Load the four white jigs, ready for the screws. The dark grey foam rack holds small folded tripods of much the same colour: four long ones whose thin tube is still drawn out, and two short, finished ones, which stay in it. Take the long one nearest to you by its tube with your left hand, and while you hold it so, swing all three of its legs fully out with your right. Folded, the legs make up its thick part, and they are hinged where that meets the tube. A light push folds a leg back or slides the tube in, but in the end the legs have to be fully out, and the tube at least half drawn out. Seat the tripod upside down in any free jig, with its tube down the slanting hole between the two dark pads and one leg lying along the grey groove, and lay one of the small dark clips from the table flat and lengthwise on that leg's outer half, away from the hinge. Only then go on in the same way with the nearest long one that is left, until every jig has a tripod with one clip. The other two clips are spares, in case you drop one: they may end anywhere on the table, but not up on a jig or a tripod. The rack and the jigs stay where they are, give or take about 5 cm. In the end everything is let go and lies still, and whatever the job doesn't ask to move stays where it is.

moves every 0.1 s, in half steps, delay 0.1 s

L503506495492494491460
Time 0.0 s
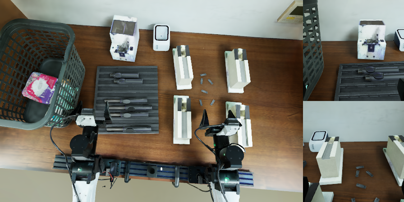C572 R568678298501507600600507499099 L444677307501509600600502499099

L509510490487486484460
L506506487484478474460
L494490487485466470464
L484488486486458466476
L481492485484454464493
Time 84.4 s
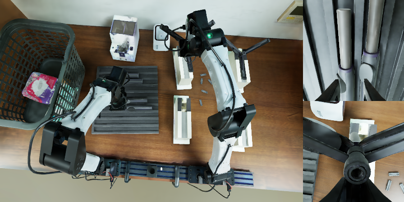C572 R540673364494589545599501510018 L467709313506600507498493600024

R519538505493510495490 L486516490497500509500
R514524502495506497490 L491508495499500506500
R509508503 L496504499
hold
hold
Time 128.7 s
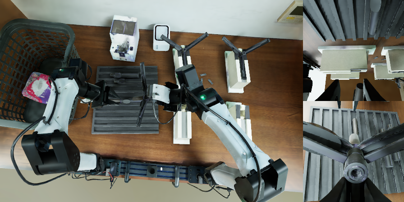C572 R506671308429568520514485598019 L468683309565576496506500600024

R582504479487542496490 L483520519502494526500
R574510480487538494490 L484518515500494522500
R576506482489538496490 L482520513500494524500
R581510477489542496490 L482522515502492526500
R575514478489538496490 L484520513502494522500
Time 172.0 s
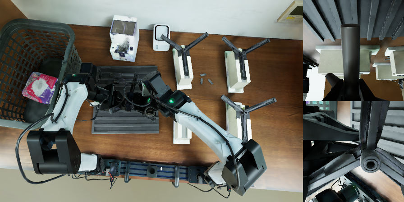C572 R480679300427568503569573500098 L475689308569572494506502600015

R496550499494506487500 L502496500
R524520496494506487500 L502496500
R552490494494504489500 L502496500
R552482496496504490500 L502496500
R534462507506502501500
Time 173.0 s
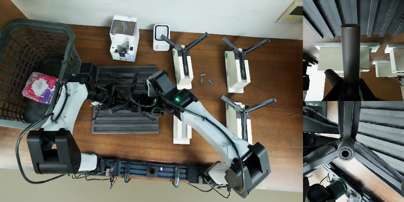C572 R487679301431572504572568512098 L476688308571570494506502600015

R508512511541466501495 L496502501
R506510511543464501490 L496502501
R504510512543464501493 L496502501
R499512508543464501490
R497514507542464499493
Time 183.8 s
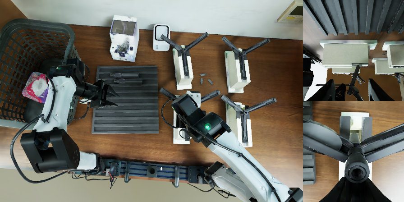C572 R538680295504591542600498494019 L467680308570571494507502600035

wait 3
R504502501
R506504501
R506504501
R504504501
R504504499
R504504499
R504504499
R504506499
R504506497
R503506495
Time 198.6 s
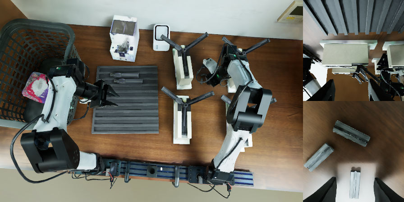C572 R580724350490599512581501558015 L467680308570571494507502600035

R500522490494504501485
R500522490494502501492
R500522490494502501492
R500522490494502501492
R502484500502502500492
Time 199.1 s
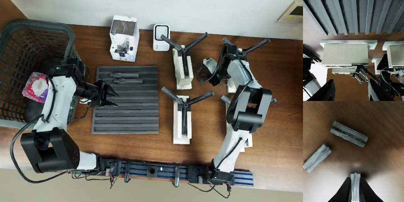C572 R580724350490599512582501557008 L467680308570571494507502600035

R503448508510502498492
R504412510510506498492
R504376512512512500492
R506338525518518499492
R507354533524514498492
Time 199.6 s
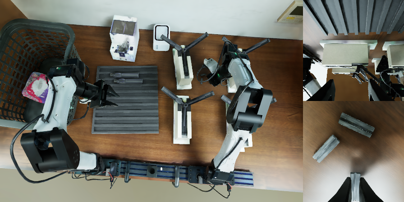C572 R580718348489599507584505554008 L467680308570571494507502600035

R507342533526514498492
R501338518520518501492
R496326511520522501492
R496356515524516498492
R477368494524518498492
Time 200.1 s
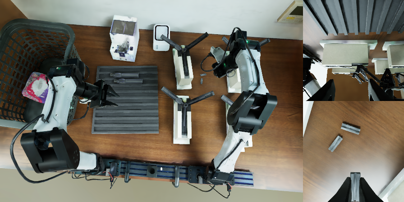C572 R580698350490599512590504544008 L467680308570571494507502600035

R456372469520522501492
R437390447516522501492
R425410437514520502492
R436436442512518500492
R444452444512518500492
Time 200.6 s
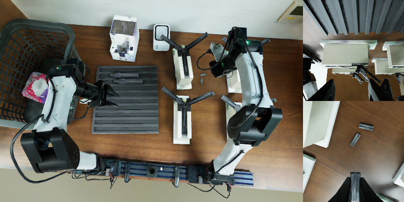C572 R569687342489598517594505534008 L467680308570571494507502600035

R446456440512520498492
R452456441512518498492
R452452441514518498492
R455454436514520498492
R459458438513518496492
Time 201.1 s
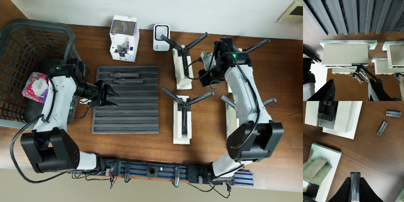C572 R557687330488598517597507525008 L467680308570571494507502600035

R463458435513518496492
R464460431514520498492
R471464436514518498492
R473464433516520497492
R474466429516520497492
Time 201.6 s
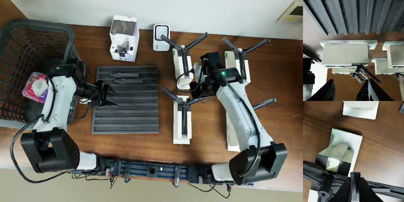C572 R548685317490598519598507517008 L467680308570571494507502600035

R479468431514518498492
R482468430514520500492
R484472426514522498492
R486476429514520498492
R488478427514520498492
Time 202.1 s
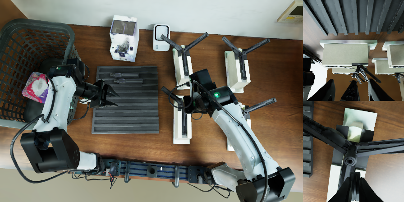C572 R541683302490597521599508509008 L467680308570571494507502600035

R491482422512522498492
R492484424512522498492
R499498441512522500492
R505512459512522500492
R508514472510518498492
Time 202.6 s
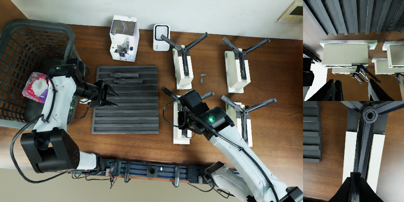C572 R537686287493597522600508500008 L467680308570571494507502600035

R508512489512514498492
R510508498512510498492
R512508502512506496492
R512502502512502496492
R511502502512502496492
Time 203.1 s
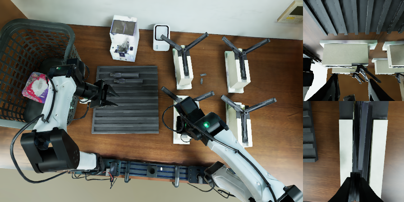C572 R537691286494598521600507494009 L467680308570571494507502600035

R511502502512500496492
R511504502510500496492
R511506502509500494492
R509504503509500494492
R509500503509500494492
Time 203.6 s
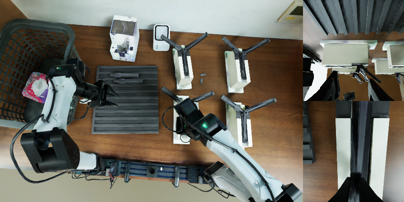C572 R537694285495598521600506494009 L467680308570571494507502600035

R509494505510500496492
R509492505510500496492
R509492505510500496492
R509492503510500498492
R507490503508500499492
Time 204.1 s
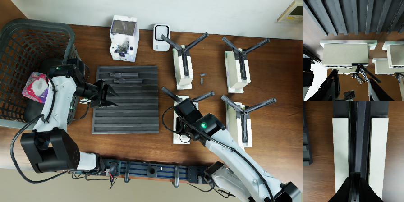C572 R538694286497597522600505494009 L467680308570571494507502600035

R504490501506500501492
R500494502
hold
hold
hold
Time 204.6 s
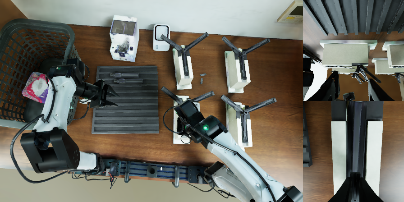C572 R538693286497597525600505494009 L467680308570571494507502600035

R499512494495498497492
R498522490491498493492
R498530490489500492492
R503534491486500490492
R503532493489502492492
R503526495491502493492
R502518498493502495492
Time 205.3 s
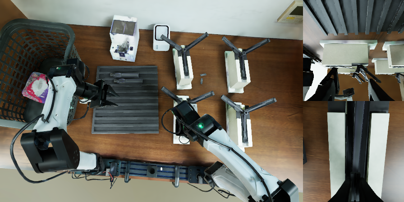C572 R538697284500598520600501495009 L467680308570571494507502600035

R502514498493502497492
R502510500495502497514
R502510500495502497505
R502510500
R500508498
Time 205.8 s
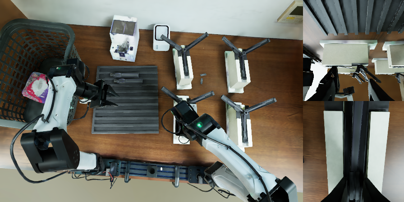C572 R538698284502598519600499495013 L467680308570571494507502600035

R500506500
hold
hold
R498482502505500505500
R496464503514500512500
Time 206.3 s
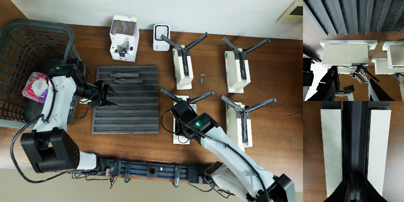C572 R538699284503598518600498494013 L467680308570571494507502600035

R496442501521500517500
R498428498528500522500
R499420492530500521500
R501418484530500523500
R501430484525500518500
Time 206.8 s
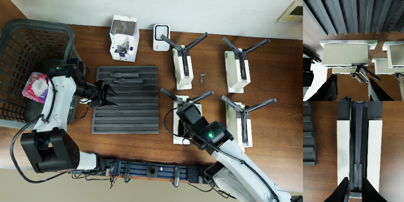C572 R538687284490593534599512495013 L467680308570571494507502600035

R502442488521500515500
R501464494511500508500
R502474500509500505500
R502480500506500501540
R502482500504500501540
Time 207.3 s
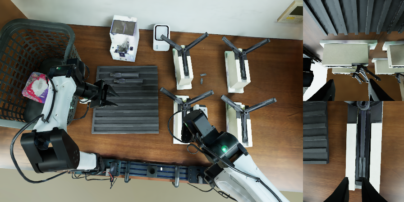C572 R538682282485590541598518496033 L467680308570571494507502600035

R502482500506500501526
R502480502506500501507
R500482502
R500486502
R500492502
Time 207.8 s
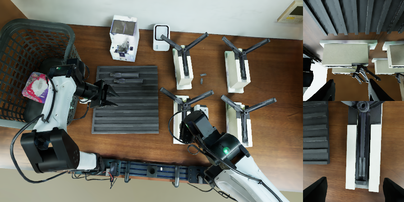C572 R538680282485589543598519496059 L467680308570571494507502600035

hold
hold
hold
hold
hold
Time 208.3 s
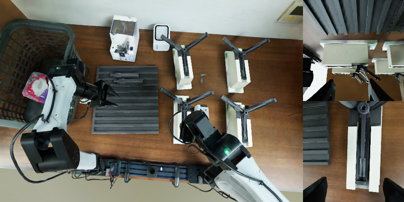C572 R538679283485589543598519496059 L467680308570571494507502600035

hold
hold
hold
hold
hold
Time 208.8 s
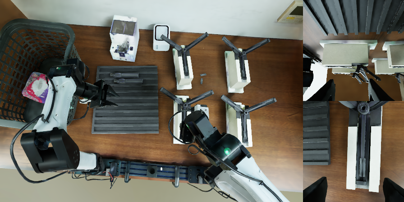C572 R538679283485589543598519496059 L467680308570571494507502600035

hold
hold
hold
hold
hold
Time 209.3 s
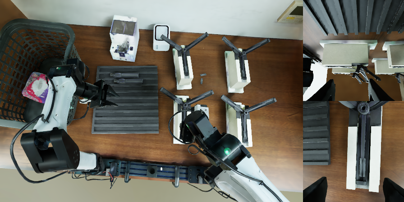C572 R538679283485589543598519496059 L467680308570571494507502600035

done
